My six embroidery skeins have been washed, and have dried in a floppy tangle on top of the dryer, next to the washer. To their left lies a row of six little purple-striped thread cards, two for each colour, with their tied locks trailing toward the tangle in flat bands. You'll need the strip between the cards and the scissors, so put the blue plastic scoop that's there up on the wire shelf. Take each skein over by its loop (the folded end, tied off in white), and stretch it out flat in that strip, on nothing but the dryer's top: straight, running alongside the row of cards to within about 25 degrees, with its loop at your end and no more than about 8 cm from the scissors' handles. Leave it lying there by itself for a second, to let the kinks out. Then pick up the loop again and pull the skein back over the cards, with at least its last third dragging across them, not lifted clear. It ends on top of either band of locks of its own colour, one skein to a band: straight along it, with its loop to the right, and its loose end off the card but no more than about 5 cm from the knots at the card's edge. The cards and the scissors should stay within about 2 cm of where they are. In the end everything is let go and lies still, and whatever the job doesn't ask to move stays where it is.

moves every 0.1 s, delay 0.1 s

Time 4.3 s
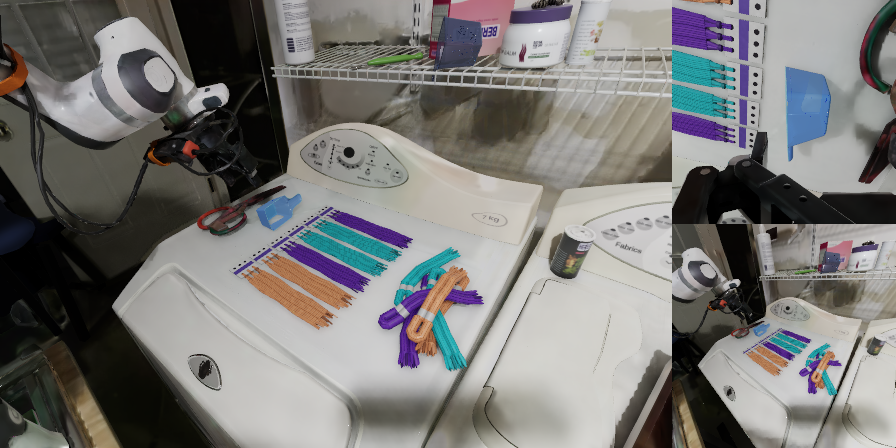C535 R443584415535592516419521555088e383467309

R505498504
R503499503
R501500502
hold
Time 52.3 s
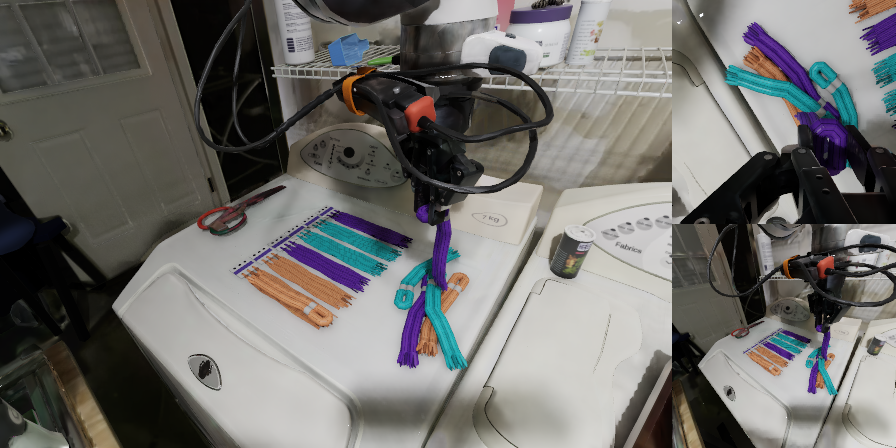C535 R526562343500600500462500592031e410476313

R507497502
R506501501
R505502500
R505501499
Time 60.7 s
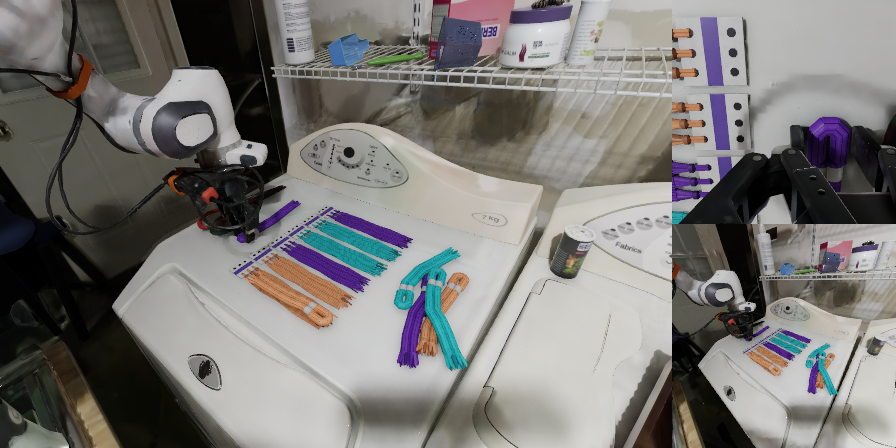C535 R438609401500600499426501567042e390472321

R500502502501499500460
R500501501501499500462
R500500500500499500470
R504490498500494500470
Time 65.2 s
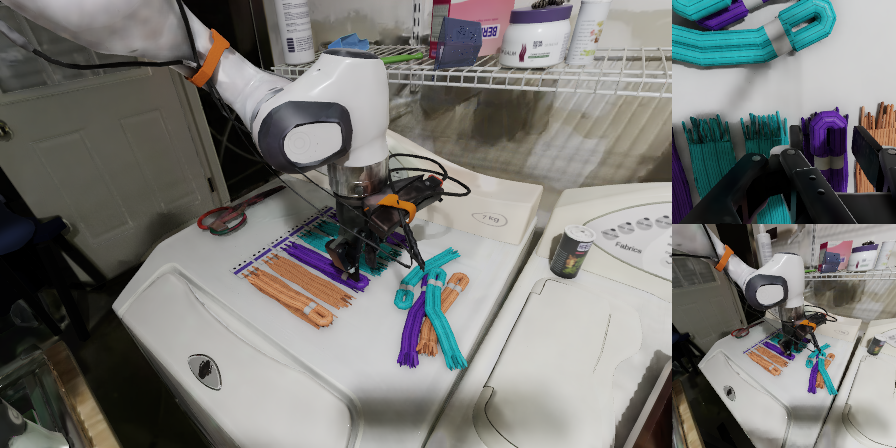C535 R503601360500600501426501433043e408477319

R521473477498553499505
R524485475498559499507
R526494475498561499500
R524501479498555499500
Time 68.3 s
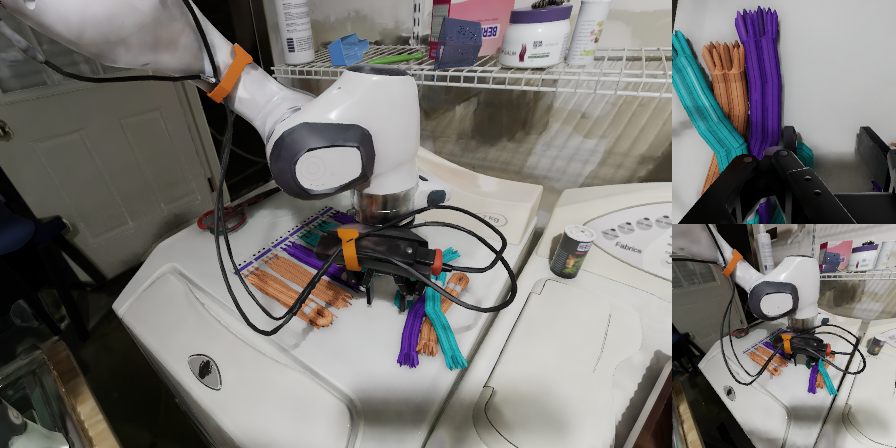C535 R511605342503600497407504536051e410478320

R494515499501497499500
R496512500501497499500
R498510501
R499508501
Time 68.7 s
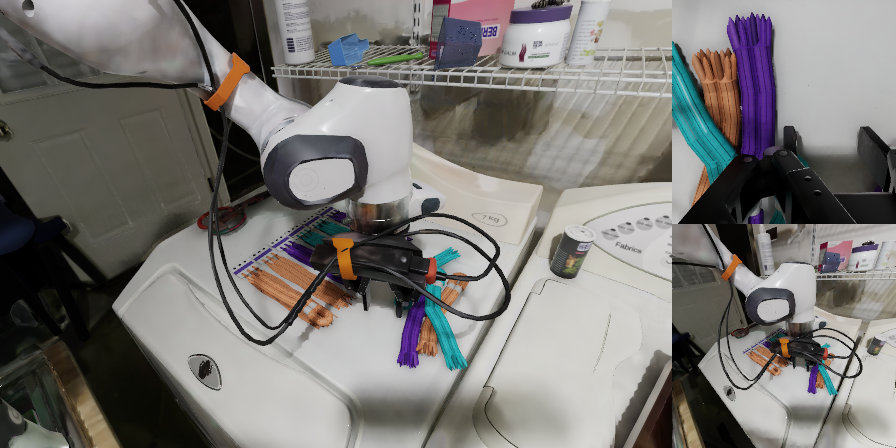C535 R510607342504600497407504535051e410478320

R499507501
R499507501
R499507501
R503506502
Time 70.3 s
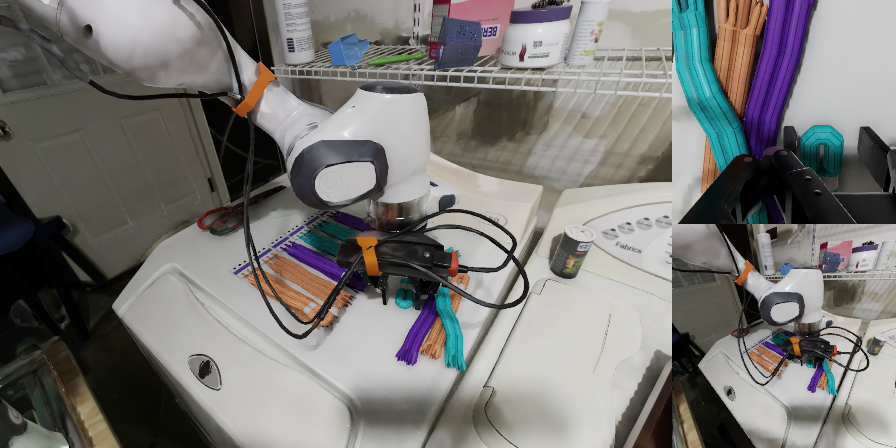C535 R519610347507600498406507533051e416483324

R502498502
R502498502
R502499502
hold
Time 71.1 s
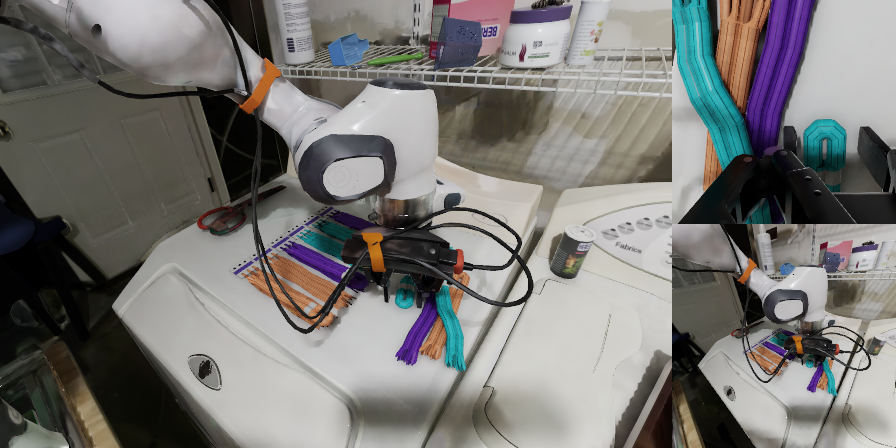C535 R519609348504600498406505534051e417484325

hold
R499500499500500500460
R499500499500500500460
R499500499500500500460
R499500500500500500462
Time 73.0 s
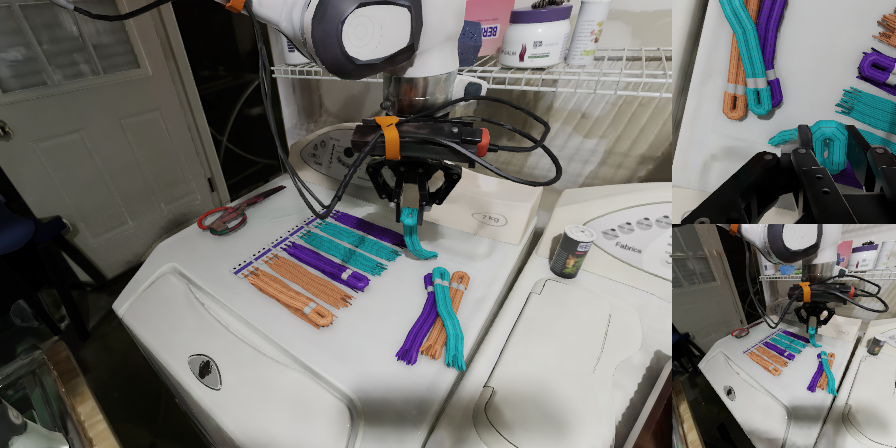C535 R523573361500600504406499533031e412479320

R508462506495502500490
R508474503495502499490
R507487499495502499490
R507495497495502499490
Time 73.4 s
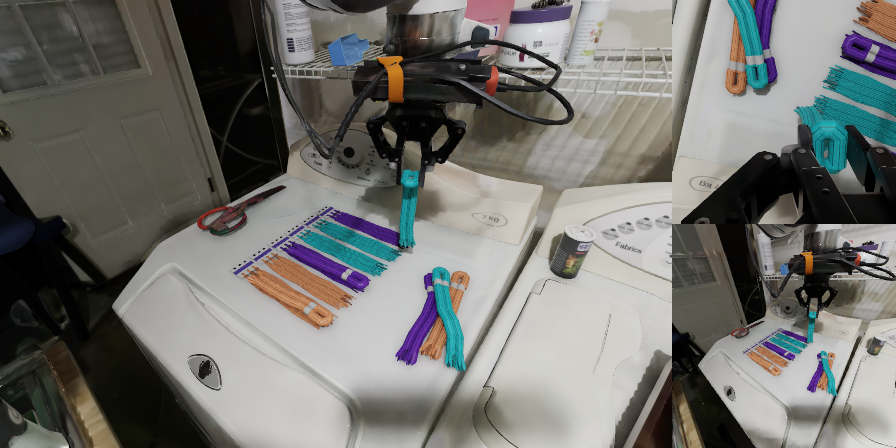C535 R523561365499600504406497533031e412479320

R507500495495502499490
R507501494495502498490
R507500494495502498490
R506499494495502498490
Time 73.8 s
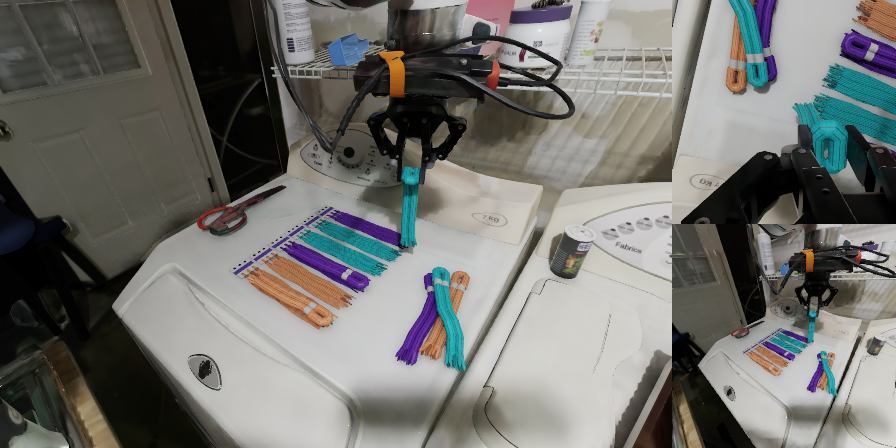C535 R524560365498600503406497533030e413480321

R505498496496501499490
R503499497
R502499499
hold
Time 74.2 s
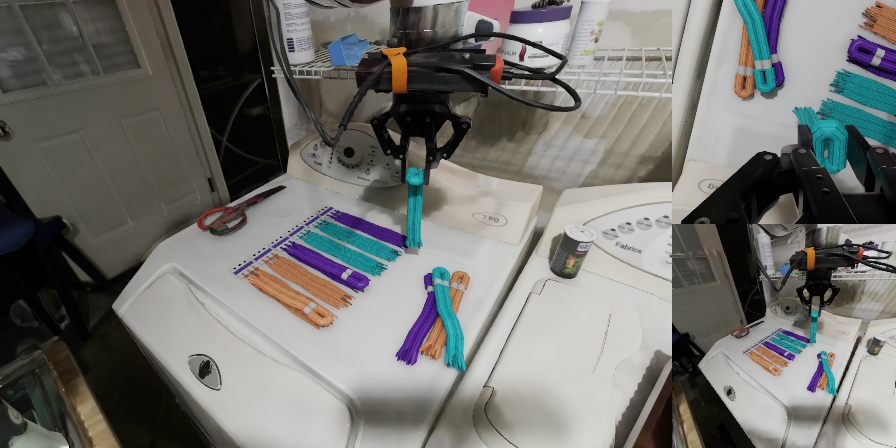C535 R525560364499600500406499534030e413481322

hold
hold
hold
hold
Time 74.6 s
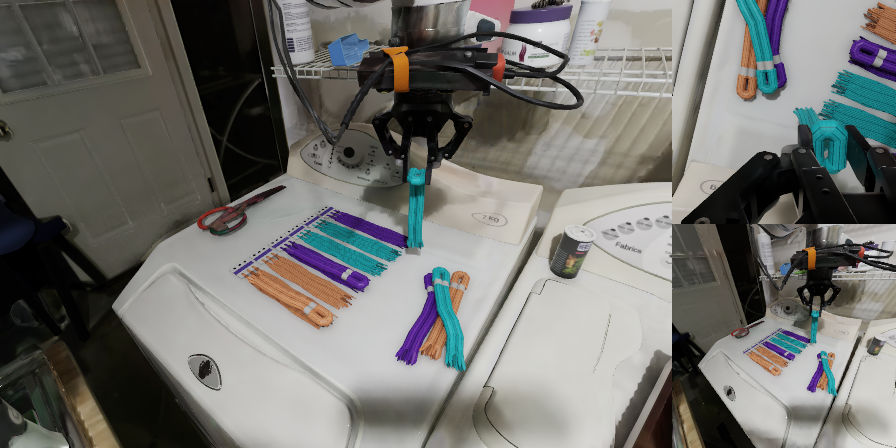C535 R525560364500600499406500534030e414481322

hold
R495500504501501500490
R492500509
R482500521501503500490
R474500531501505500490
R461500546501507500490
R451500555501508500490
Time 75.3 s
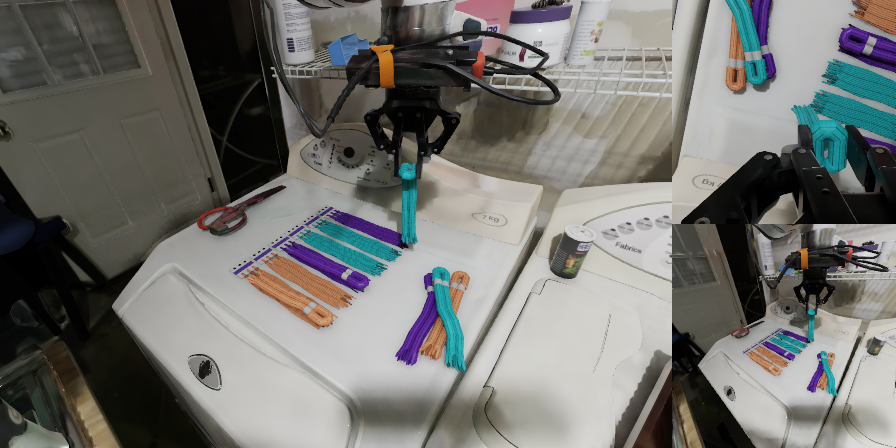C535 R522560371500600499407500537030e412481324

R442500562501509500490
R438500564501509500490
R438499564502510499490
R439500563502510499490
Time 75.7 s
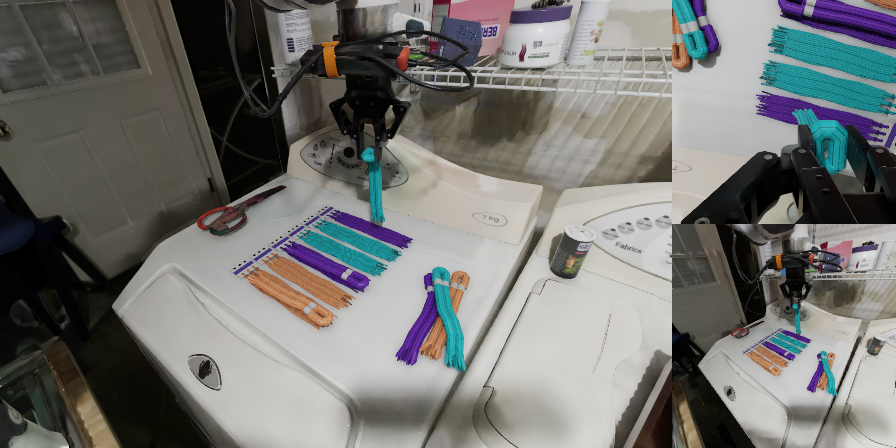C535 R507560391499600498411501545030e407480328

R440500562502510499490
R442500563502511500490
R444500563502511500490
R446499564502511499490
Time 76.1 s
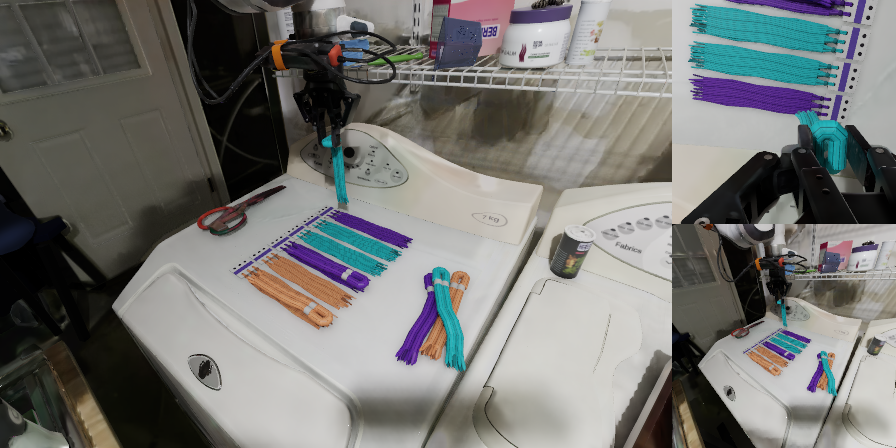C535 R489560412499600498416500555030e402480332

R452505560502510499490
R457512556501509499490
R465525540500507499490
R471535528501506499490
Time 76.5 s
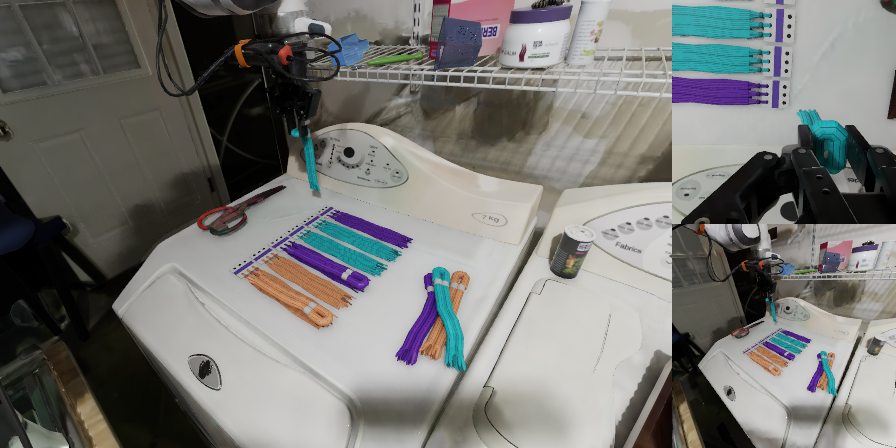C535 R472561429499600499422500562030e398481336

R475545507501504499490
R475553489
R470555471
R464553458
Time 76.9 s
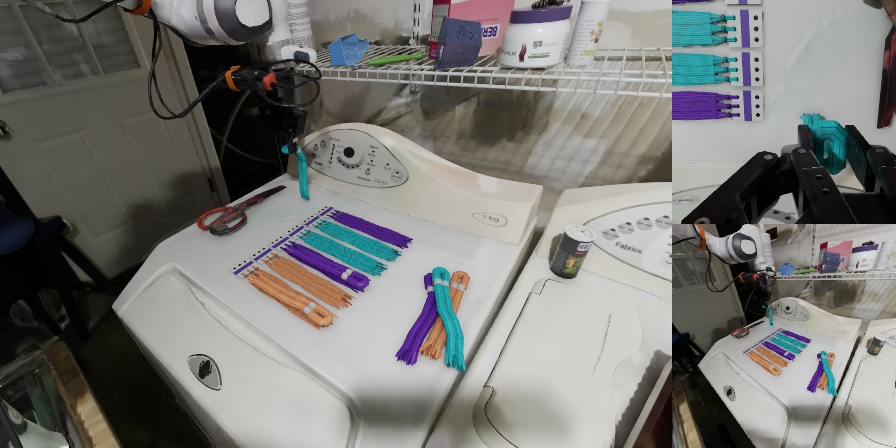C535 R465574433500600498425502566030e396482339

R456548449
R451543445504500501490
R448540443504499501490
R447539442504499501490
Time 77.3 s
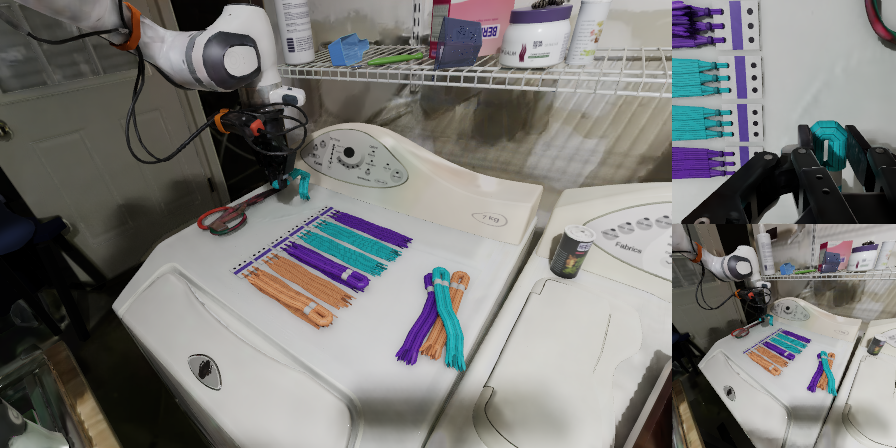C535 R457591422500600496425502566030e393479334

R449537444504499500490
R451534447504500500490
R457526455504500500490
R462519461504500500490
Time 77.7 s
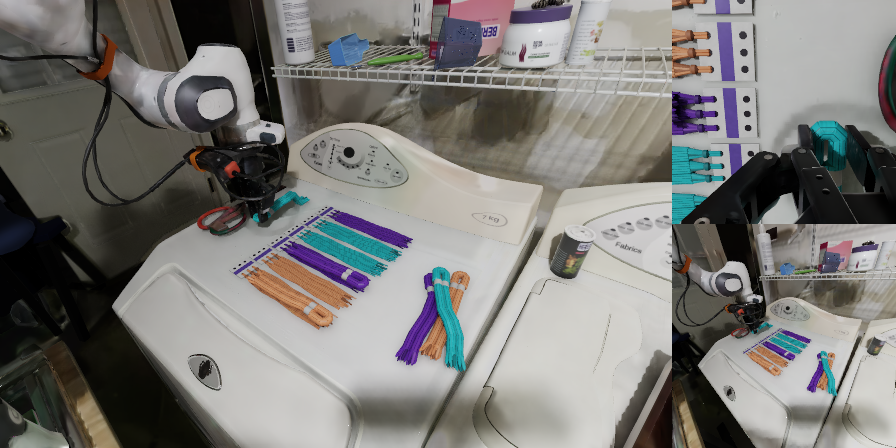C535 R445603408500600497425502566030e390474327

R471510471504500499490
R478504479504500499490
R484500486504500499490
R488497491504500500490
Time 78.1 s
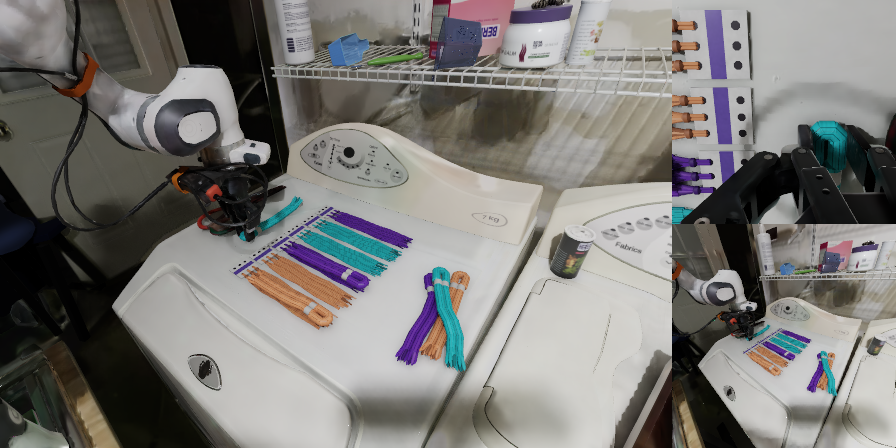C535 R439608401500600497425502566030e389472323

R490497494503500500490
R491497495503500500490
R492497495503500500514
R492498495503500500512
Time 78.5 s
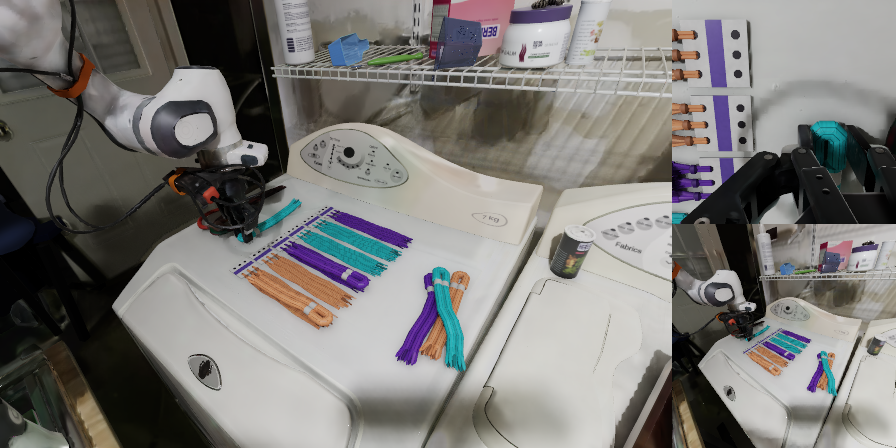C535 R438608400500600498425501566030e388471321

R492490495503500500512
R495483496502500500505
R498476497
R500473498
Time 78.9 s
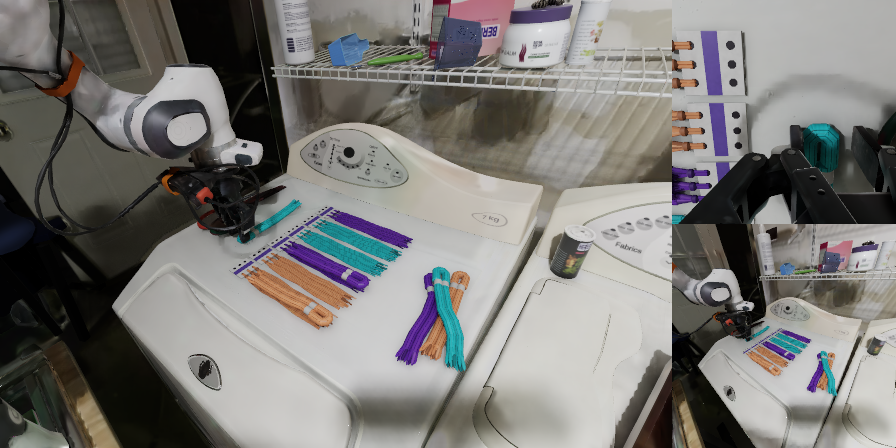C535 R436606400500600500425500566042e388470318

R499480496
R500488495
R500495495
R500500495
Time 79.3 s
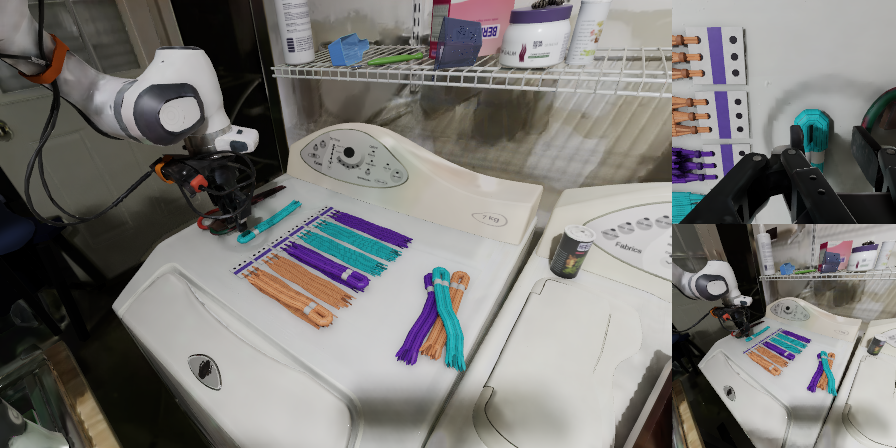C535 R436600401500600502425499566042e387469314

R501501495
R501501495
R502500497
R502500499
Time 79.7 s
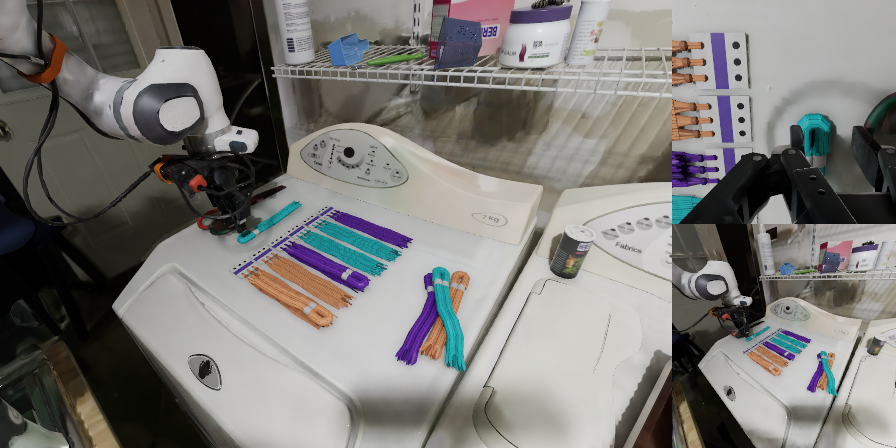C535 R436600399500600501425499566042e387469313

hold
R501499502
R501499502
R501499502
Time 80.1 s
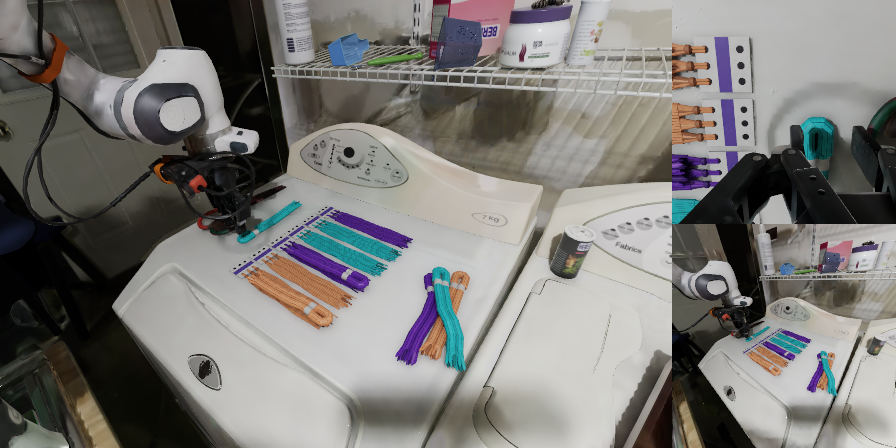C535 R436600399500600500425500566042e387469313

R501499502
hold
hold
hold
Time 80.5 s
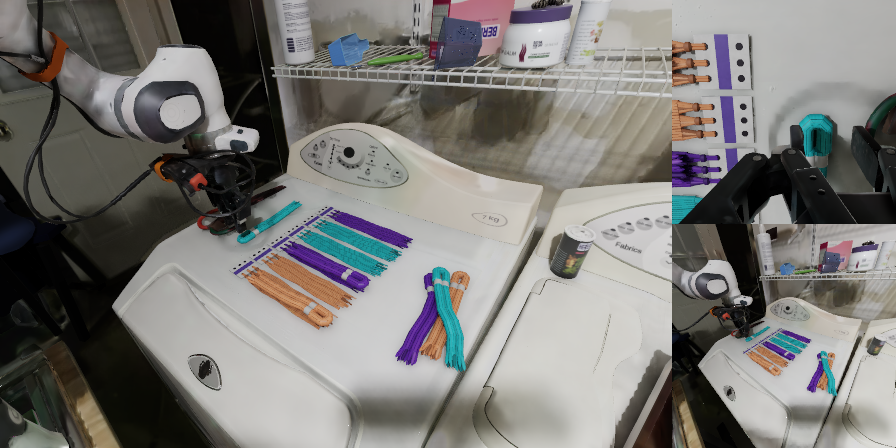C535 R436600399500600500425500566042e387469314

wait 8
R503508502
R506515505500499500500
R508520507
R510524510501498500500
R508522510502498500500
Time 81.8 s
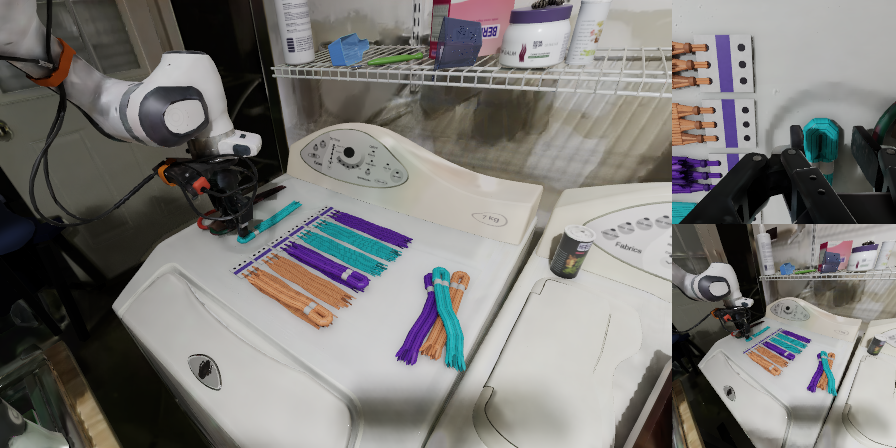C535 R437603399500600498425501566042e387470316

R506519510503498500500
R503513509503498501500
R501508508503498501500
R501503507504499501500
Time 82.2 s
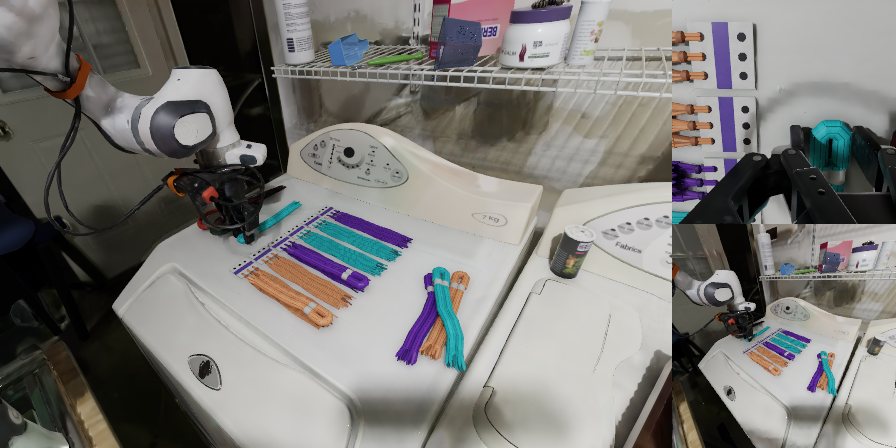C535 R439609400501600496424503565042e389471321

R501501507504499501500
R500501507504499501500
R500501506504499501500
R500501505503499501500
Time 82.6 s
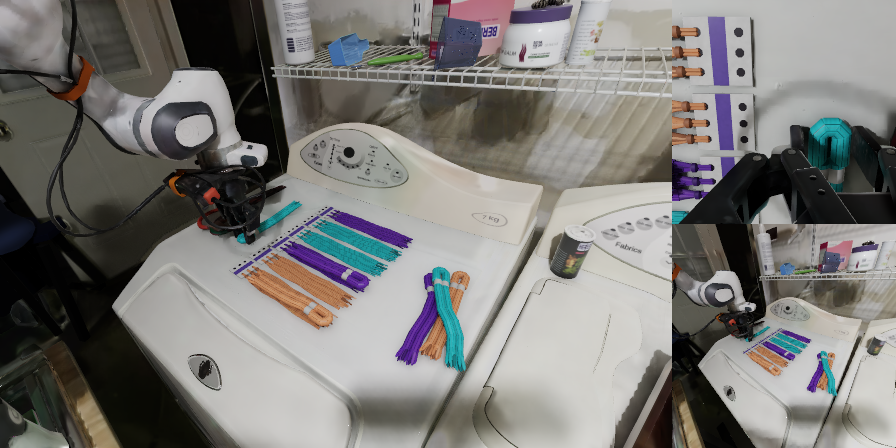C535 R439609401501600498424502565042e389472322

R500502502
R500501500501500501460
R499501499501500500460
R499500499500500500462
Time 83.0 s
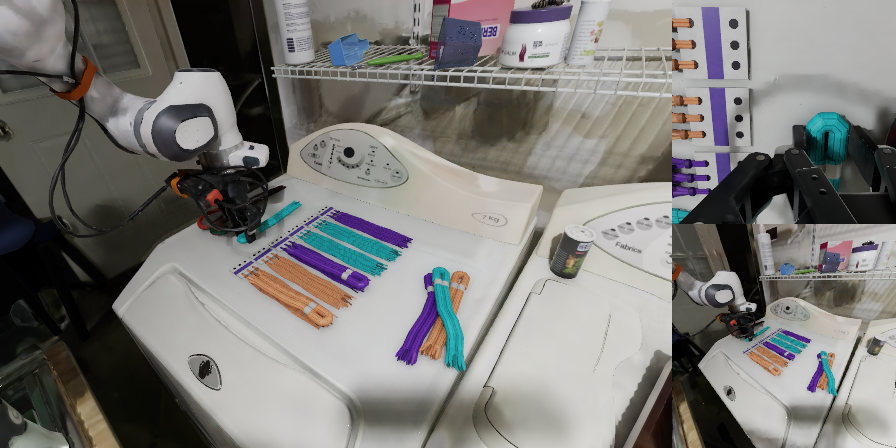C535 R439609402500600500424500564034e389472322

R499500499500500500470
R498500499500500500470
R499500498500500500470
R499500498
R499500498
R499500498
R499500498
R499500498
R499501498
R504491501500496500490
R510482504500492500490
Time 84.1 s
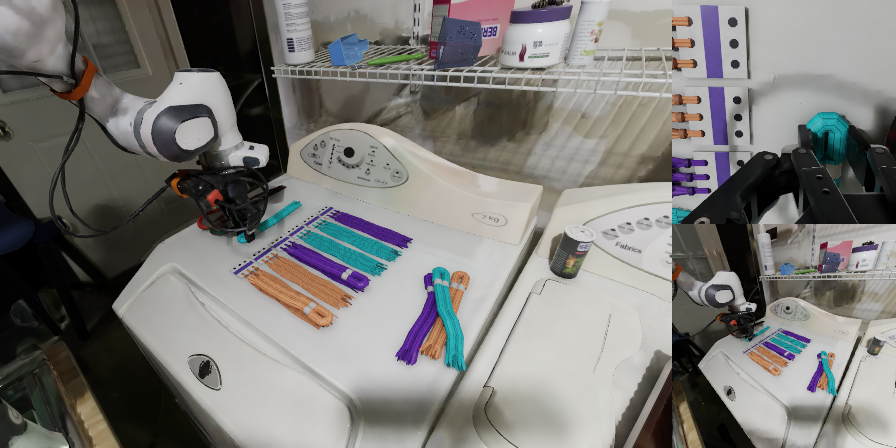C535 R439609402500600500423500564030e389472322

R523466508500479500490
R534452512499467500490
R539451510499455500490
R540457506498448500490
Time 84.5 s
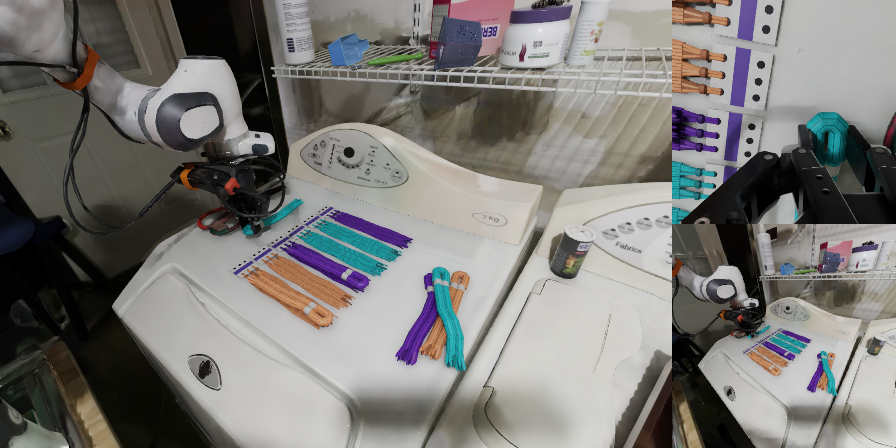C535 R444603403500600502411499546030e389471321

R536471500498444500490
R532483496497442500490
R531492493497441500490
R532497492497441500490
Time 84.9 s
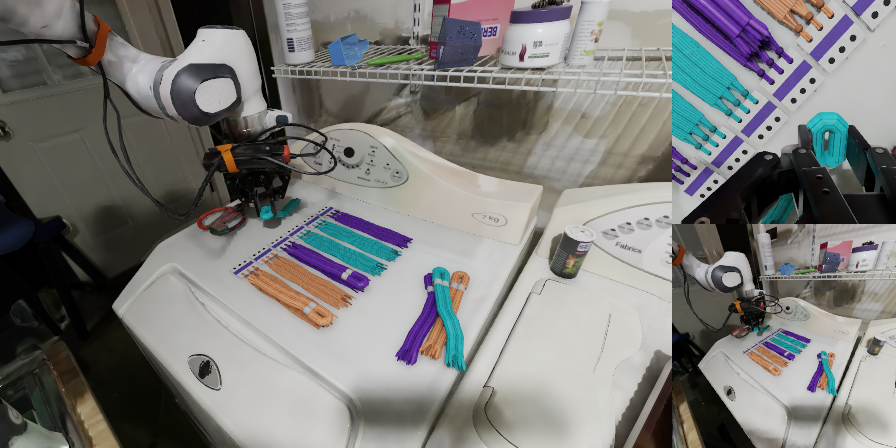C535 R455595403500600502400501491030e391471319

R540501488497444500490
R548503486498448500490
R555504481498461501490
R560506479498472501490
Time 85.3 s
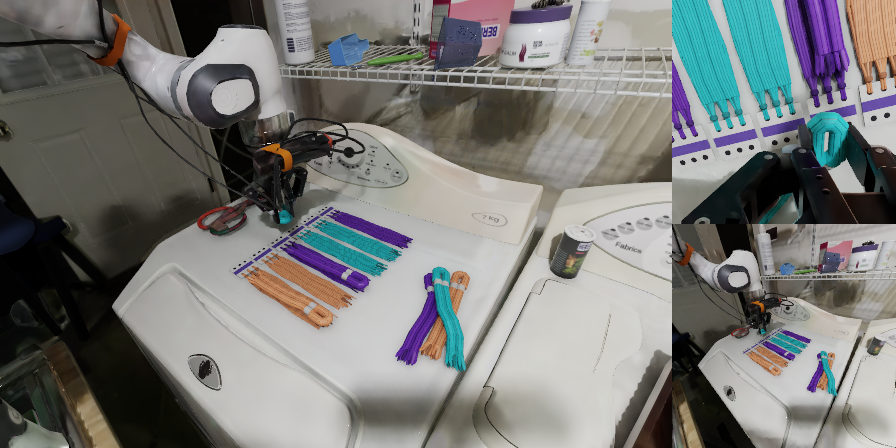C535 R466595397501600501420502440030e394472319

R561509477498483501490
R560512475498490501490
R559515473498495501490
R558517472499497501490
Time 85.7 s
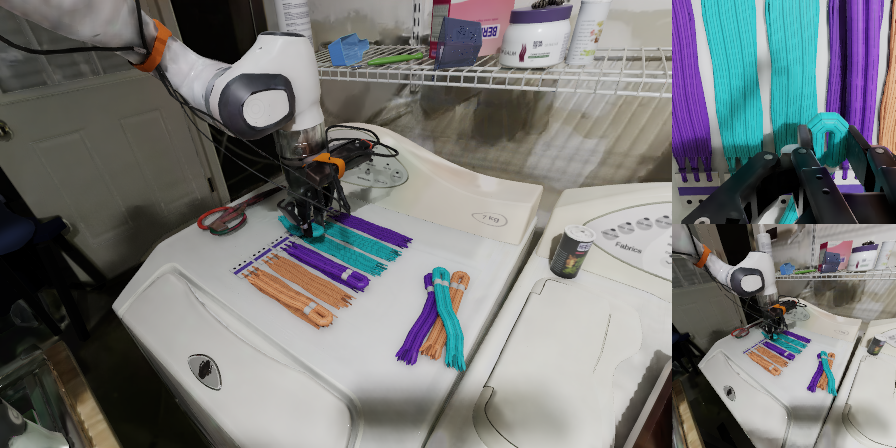C535 R482599387501600501433501426030e400475321

R557518473
R556517474
R552514477
R548512481
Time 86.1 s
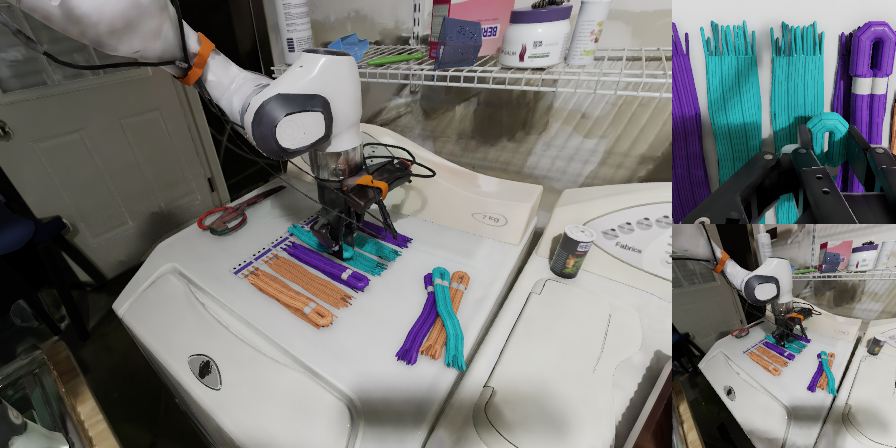C535 R496604375500600500434500425030e407478323

R539508488
R531505493
R522502500
R515500505
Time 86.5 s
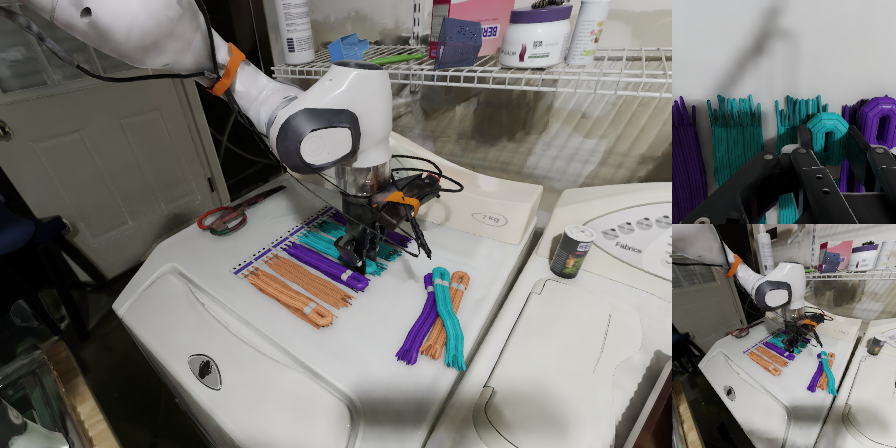C535 R505607368500600500434500425030e412481324

R511499507
R509498507
R509498507
R507498506
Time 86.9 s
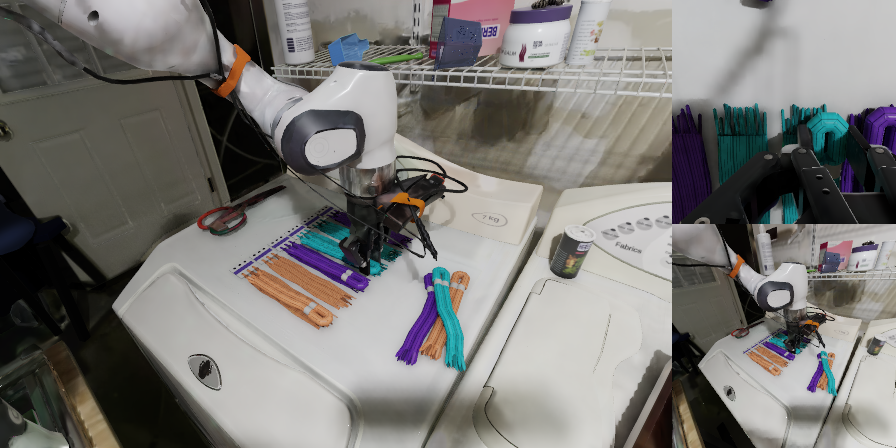C535 R507607368500600500434500425030e413482325

R505499503
R501500501
hold
R498499499
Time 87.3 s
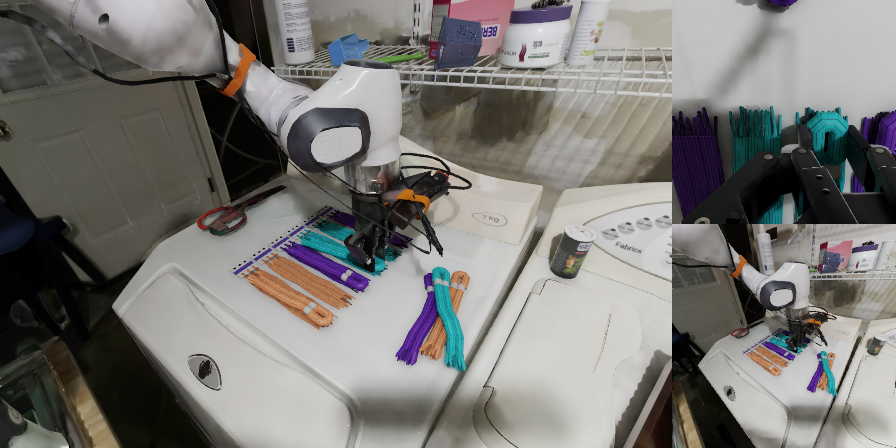C535 R509607370501600500434501425030e414483326

R498499499
R498499499
R498499500
hold
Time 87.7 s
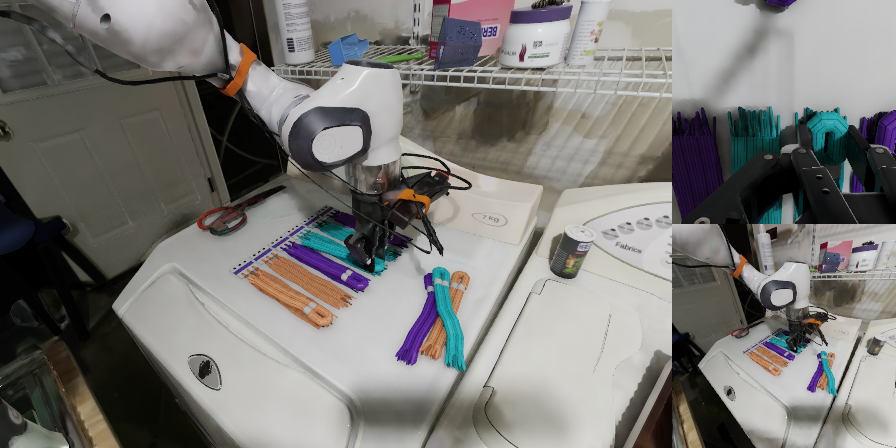C535 R509607370500600500434500425030e414483326

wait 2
R499499499500500500514
R499500499500500500513
R499495499500500500513
R499490499500501500506
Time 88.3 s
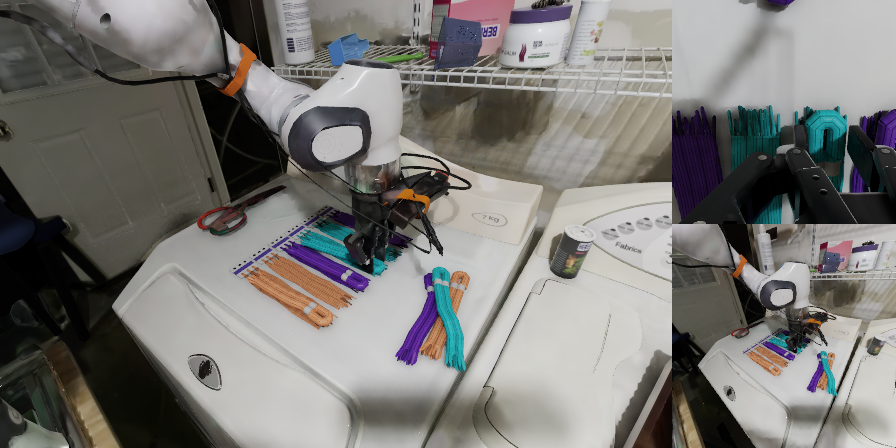C535 R509607370500600500434500425040e414483326

R501481499500507501500
R502472498500513501500
R505464497500525502500
R507460497500535502500
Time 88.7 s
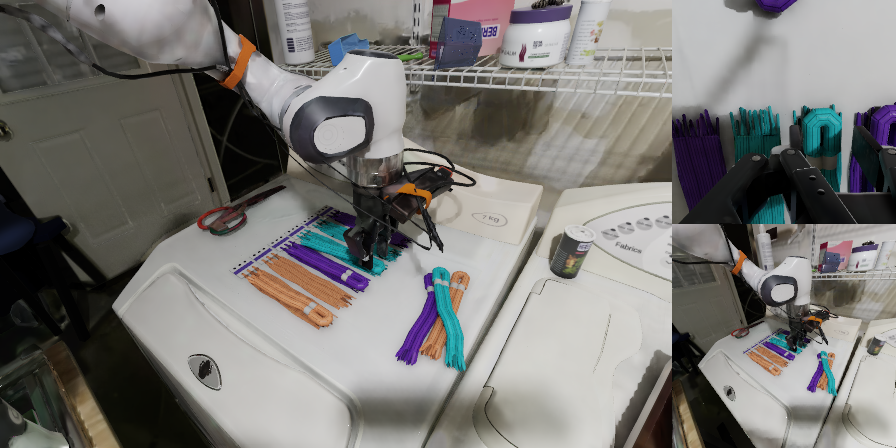C535 R509603369499600500429499429043e414482325

R511464495500548503500
R514470495499558504500
R516481493498566504500
R519489493497570505500
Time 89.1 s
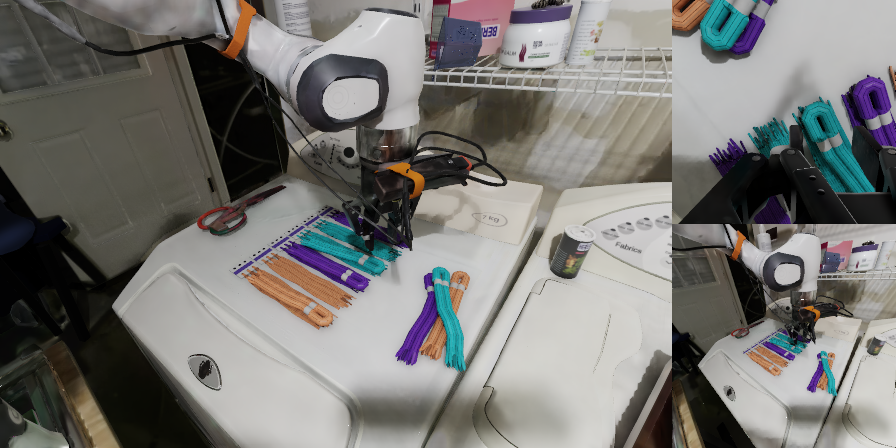C535 R512592367495600502405496469043e413481324

R521497494495572505500
R523503494494572506500
R525506494492573506500
R526507494491573507500
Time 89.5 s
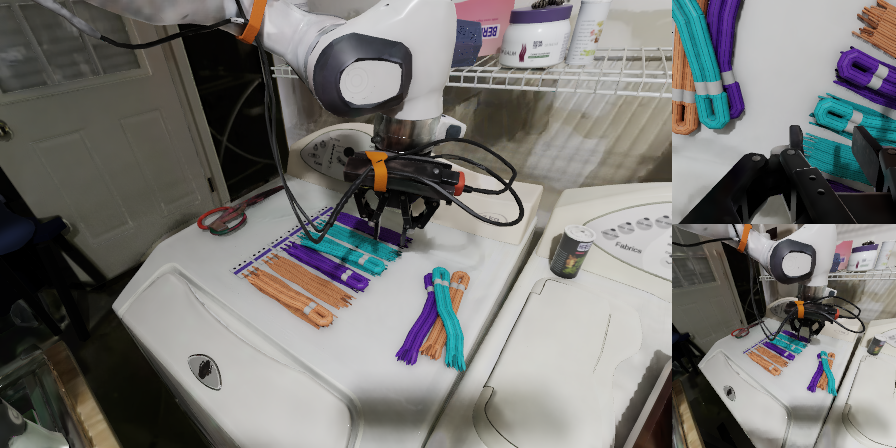C535 R516589365491599504408490539043e415483325

R527507494490573507505
R527507493489573507505
R527507492488573507505
R527507492487573508500
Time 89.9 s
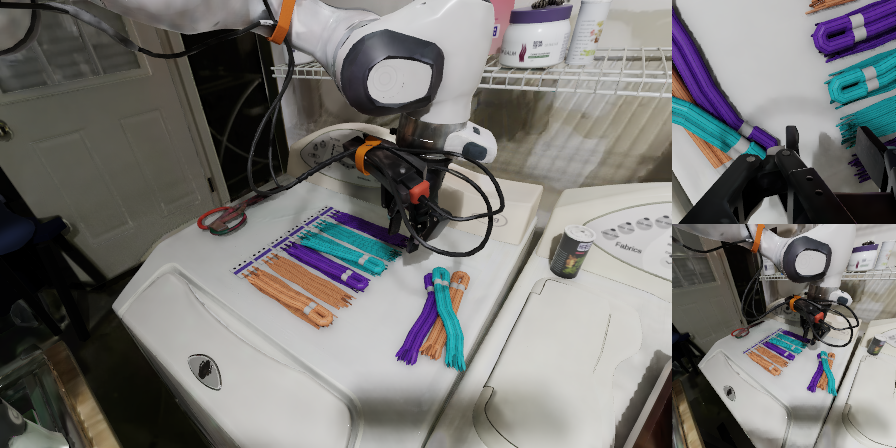C535 R521589363486599506459488590048e419488329

R527507491486573508500
R527507491485573509500
R527508490484572509500
R528508488483572510500
